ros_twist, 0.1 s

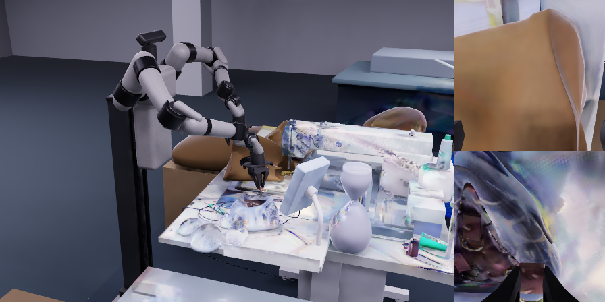R 467 -55 91, 16 -14 -98, 66 75 0, 15. L 305 171 169, 0 -1 -100, -100 3 0, 89. Camera 894 -1665 843, -31 89 -34, 94 33 0

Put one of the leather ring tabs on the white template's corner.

right_twist: {linear: {x: 0.015, y: 0.121, z: 0.000}, angular: {x: 0.01, y: -0.05, z: 0.67}}
right_gripper: {position: 0.000}
left_twist: {linear: {x: 0.000, y: 0.000, z: 0.000}, angular: {x: 0.00, y: 0.00, z: 0.00}}
left_gripper: {position: 0.089}
